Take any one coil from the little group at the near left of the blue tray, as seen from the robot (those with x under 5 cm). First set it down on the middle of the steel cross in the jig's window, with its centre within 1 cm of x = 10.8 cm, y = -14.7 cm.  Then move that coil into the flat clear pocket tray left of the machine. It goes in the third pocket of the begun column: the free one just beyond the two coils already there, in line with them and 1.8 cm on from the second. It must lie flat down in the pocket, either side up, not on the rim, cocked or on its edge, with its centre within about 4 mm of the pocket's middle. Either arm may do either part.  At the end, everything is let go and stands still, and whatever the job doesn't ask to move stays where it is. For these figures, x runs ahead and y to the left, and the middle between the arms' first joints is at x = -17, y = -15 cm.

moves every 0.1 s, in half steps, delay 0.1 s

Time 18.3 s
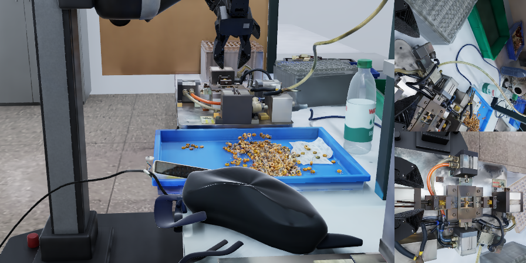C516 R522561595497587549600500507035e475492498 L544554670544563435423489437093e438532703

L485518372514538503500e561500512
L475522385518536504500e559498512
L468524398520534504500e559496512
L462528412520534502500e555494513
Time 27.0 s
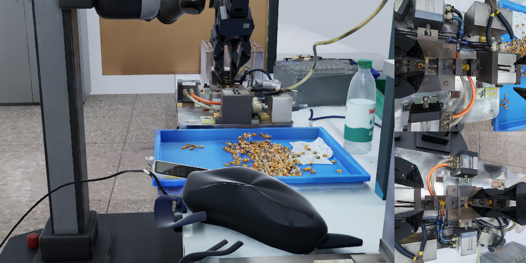C516 R522561595497587549600500507035e475492498 L523579631504590456400500492015e463528710

hold
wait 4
L500502500
L500504500
L500506502
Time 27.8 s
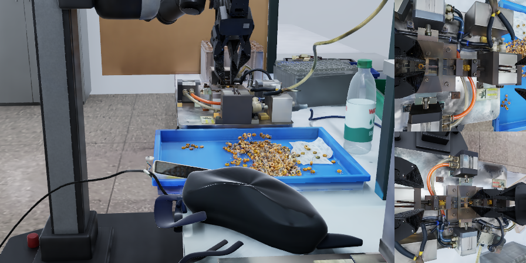C516 R522561595497587549600500507035e475492498 L523579631504590456400500491015e462528710

L500508500
L500508500
L500506500
L500504500
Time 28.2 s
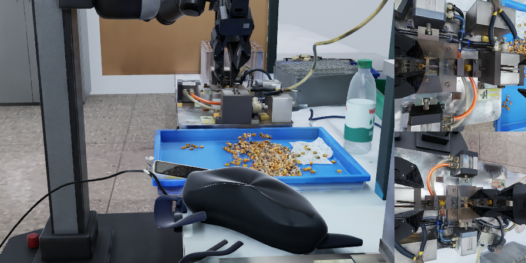C516 R522561595497587549600500507035e475492498 L523581631504590456400500491015e462529710

L500504500
L500502500500500500485
L500500500500500500485
L500500500500500500490
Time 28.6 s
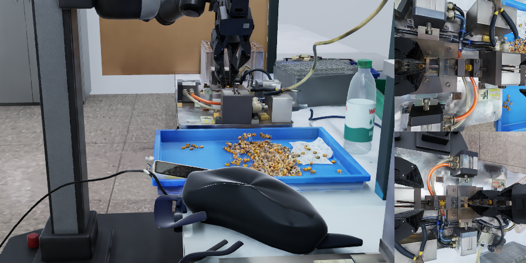C516 R522561595497587549600500507035e475492498 L523581631504590456400500491009e461529710

L500500500500500500493
L500500500500500500493
L500500500500500500493
L500498500
L500494500
L500490500
L500486500
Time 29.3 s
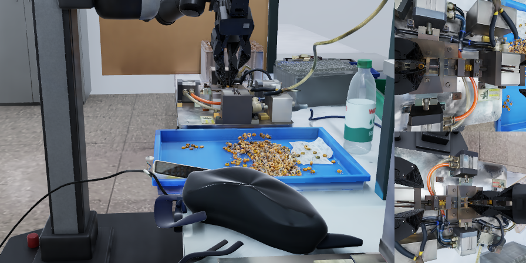C516 R522561595497587549600500507035e475492498 L523581631504590456400500491008e462529710

L500480502
L500472504
L501472506
L501472508
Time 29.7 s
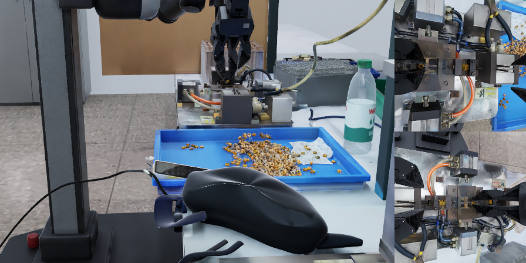C516 R522561595497587549600500507035e475492498 L523576631504590456400500491008e464528711

L499472512
L501472514
L501484510
L501494506
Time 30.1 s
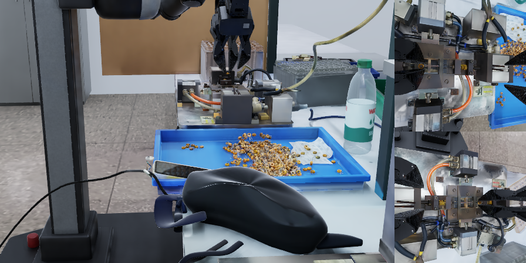C516 R522561595497587549600500507035e475492498 L523571633504590456400500491008e466527713

hold
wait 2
L499500508e498498504
L500496520498494504493e483500510
L498492540493488505493e462498516
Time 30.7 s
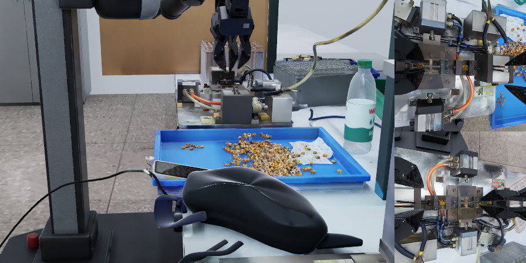C516 R522561595497587549600500507035e475492498 L523571634504590456400500491008e465526714

L498490562494482503493e441496526
L498488584494478503493e428490533
L494486598496478504493e422484538
L493482614500476500493e418476540
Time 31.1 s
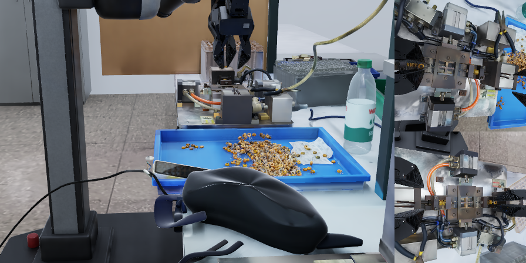C516 R522561595497587549600500507035e475492498 L522568647506588452402496479008e454525718

L485478615502478498493e418470540
L481476613506482497493e424464539
L482476603508486497493e434462536
L484476585508490497493e449464529
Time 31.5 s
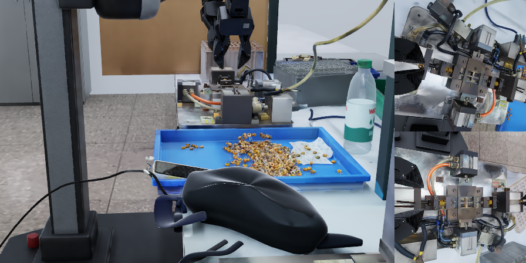C516 R522561595497587549600500507035e475492498 L519564668513588455406497467008e439519726

L488480565508494497493e462470522
L492486541506498497493e477480514
L496494518e489492507
L500498504
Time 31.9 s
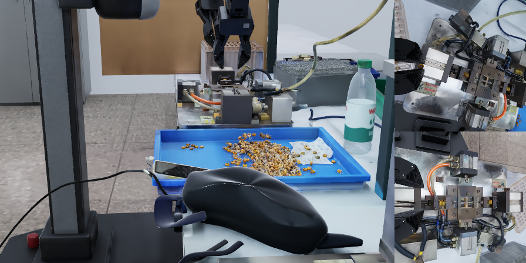C516 R522561595497587549600500507035e475492498 L517561679516590459407500463008e432514730

hold
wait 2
L503514510502498500493e494500497
L508552537502494502493e477500492
L505596569502490504493e455500484
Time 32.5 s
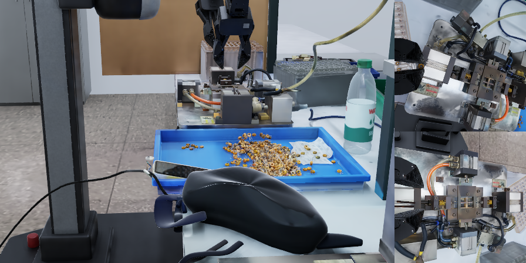C516 R522561595497587549600500507035e475492498 L517563680517590460407501463008e431514729

L493626596502482504493e438496476
L478628604498478502493e432492473
L464610595496478502493e440490476
L469572569498484502493e461492484
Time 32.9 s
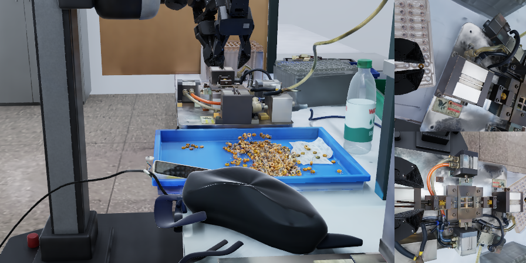C516 R522561595497587549600500507035e475492498 L517585697521590461411501454008e421513726

L481530532500492502493e483496492
L495506508
hold
hold
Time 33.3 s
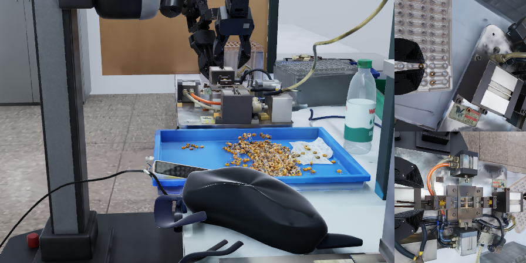C516 R522561595497587549600500507035e475492498 L513591703522590462414500450008e417512724

hold
L505506492
L509512487
L510514485500498500493
L510514485
L508514485500498500493
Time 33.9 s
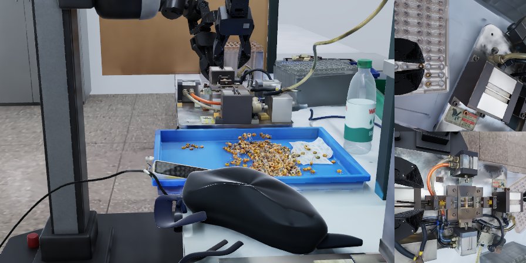C516 R522561595497587549600500507035e475492498 L515593701523590463414500449008e418514723

L507514487
L505514490
L505512494
L502508498
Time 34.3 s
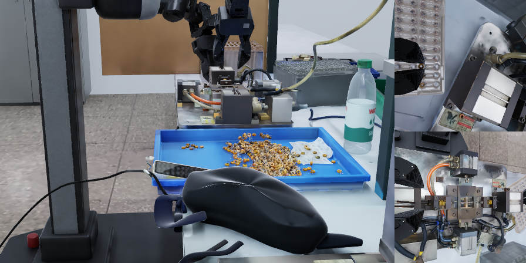C516 R522561595497587549600500507035e475492498 L516595699523590463414500448008e420515723

L500506498
hold
hold
hold
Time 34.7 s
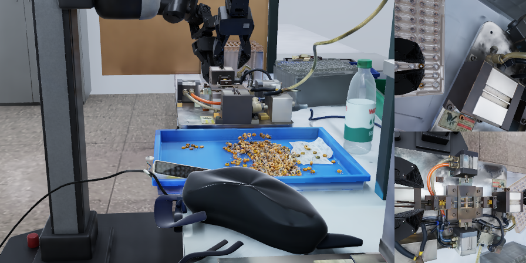C516 R522561595497587549600500507035e475492498 L517596699523590463414500448008e420516722

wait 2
L500502500
L500504500
L500506500
L500506500
L500506500
L500506500
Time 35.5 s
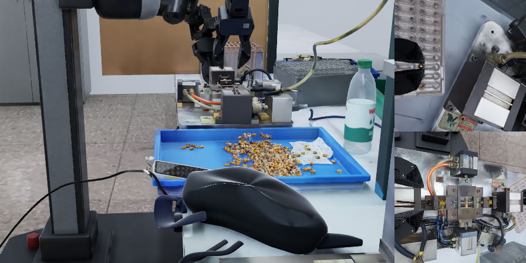C516 R522561595497587549600500507035e475492498 L517597699523590463414500448008e420516722

L500506500
L500504500500498500514
L500502500500498500506
hold
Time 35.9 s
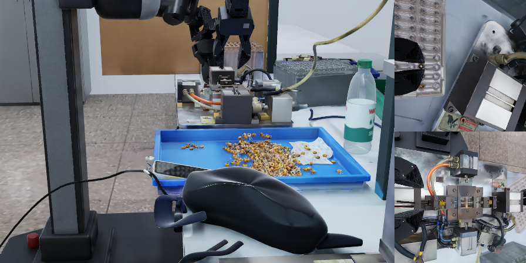C516 R522561595497587549600500507035e475492498 L517598699523590463415500448011e420516722

hold
hold
hold
L500496500
L500494500
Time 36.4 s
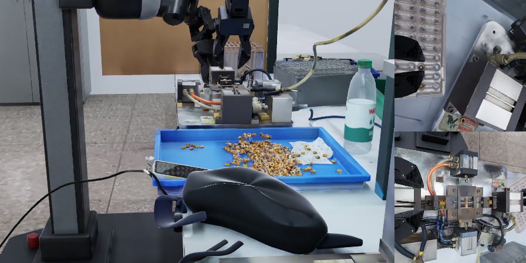C516 R522561595497587549600500507035e475492498 L517598699523590463415500448014e420516722

L498490500
L498488502
L497480506500500500528
L495474508500500500528
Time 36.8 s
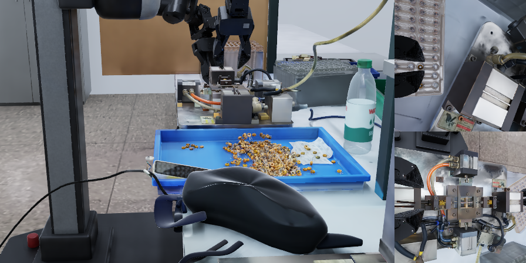C516 R522561595497587549600500507035e475492498 L517596699523590463415501447016e420516722

L495470510500502500522
L493472513500502502509
L490474519
L488476519
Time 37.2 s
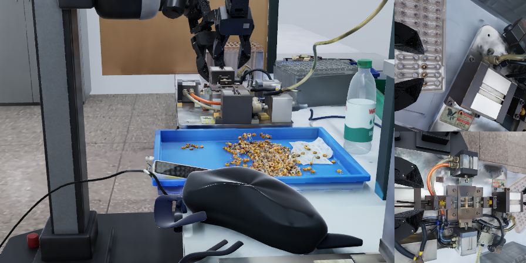C516 R522561595497587549600500507035e475492498 L515591700523590463415500448041e418514723

L490478517
L495488510
L498496504
L498498502
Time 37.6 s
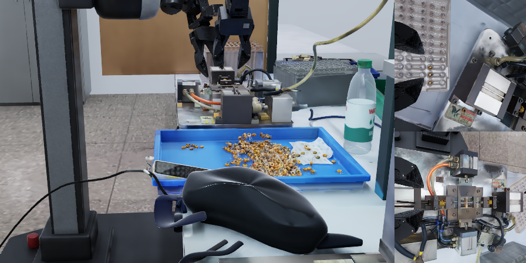C516 R522561595497587549600500507035e475492498 L514588703523590463415500447041e417512724

hold
hold
hold
hold
